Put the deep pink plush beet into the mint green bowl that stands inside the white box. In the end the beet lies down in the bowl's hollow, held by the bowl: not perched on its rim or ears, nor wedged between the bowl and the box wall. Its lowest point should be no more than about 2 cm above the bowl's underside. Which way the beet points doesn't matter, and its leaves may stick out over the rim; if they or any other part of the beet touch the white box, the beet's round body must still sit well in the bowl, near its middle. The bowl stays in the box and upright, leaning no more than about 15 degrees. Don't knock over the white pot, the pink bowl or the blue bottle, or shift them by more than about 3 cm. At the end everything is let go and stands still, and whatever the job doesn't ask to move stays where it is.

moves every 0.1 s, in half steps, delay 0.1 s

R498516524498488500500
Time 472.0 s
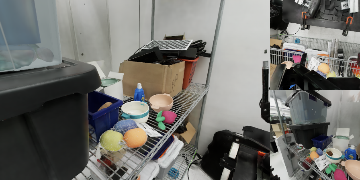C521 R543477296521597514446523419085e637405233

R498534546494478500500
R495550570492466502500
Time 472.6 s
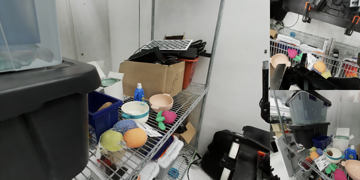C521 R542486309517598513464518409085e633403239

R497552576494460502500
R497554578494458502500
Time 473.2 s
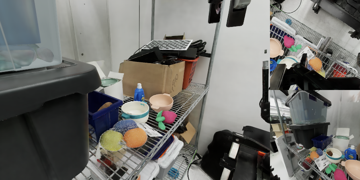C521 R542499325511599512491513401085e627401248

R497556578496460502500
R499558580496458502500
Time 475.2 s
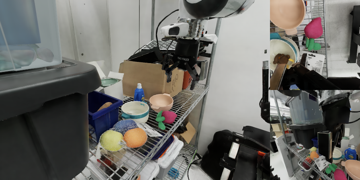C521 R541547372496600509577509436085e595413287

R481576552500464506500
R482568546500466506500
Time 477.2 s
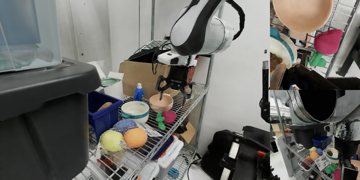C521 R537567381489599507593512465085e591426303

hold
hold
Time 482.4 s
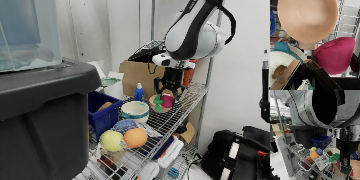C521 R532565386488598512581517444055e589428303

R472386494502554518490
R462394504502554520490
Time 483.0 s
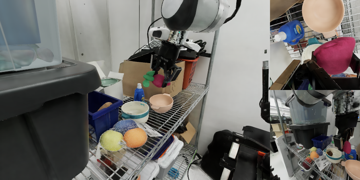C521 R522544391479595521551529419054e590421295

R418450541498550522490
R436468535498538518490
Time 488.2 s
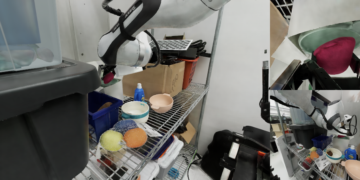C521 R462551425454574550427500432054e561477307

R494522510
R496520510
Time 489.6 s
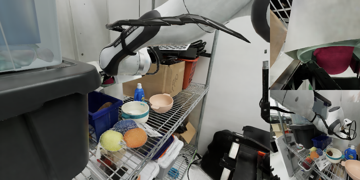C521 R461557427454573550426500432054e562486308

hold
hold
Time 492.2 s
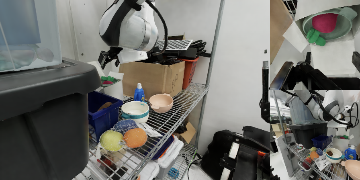C521 R467535420454573550427500432071e563455302

R498502502
R496498504
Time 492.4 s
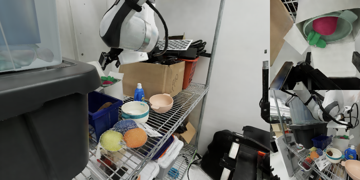C521 R467536419454574550426500432071e563455302

R496498504
R496498504
R496498504
R496498504
R496498504
R496500504
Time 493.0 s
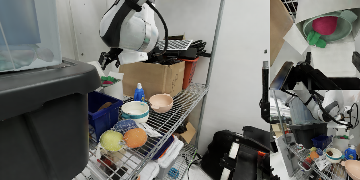C521 R467536419454573550426500432071e563455302

R496502504
R498502504
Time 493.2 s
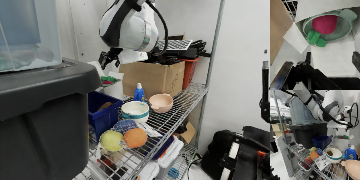C521 R467535420454573550427500432071e563455302

R498504502
R498504502
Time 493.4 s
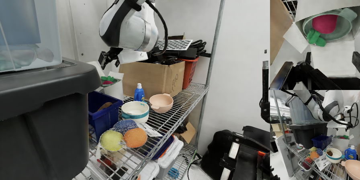C521 R467535420454573550427500432071e563455302

R500506502
R500506502
R500504502
hold
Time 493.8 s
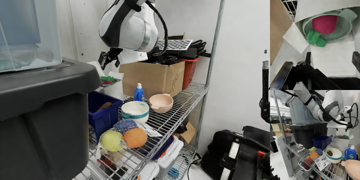C521 R467536420454573550427500432071e563455302

hold
hold
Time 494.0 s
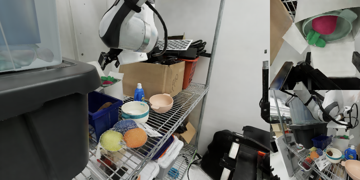C521 R467536420454573550427500432071e563456303

hold
hold
hold
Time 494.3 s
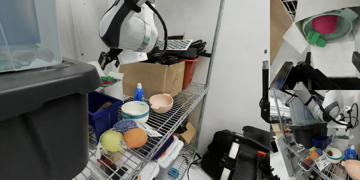C521 R467536420454573550427500432071e563456303

hold
hold
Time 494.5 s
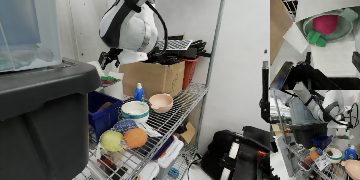C521 R467536420454573550426500432071e563456303

done
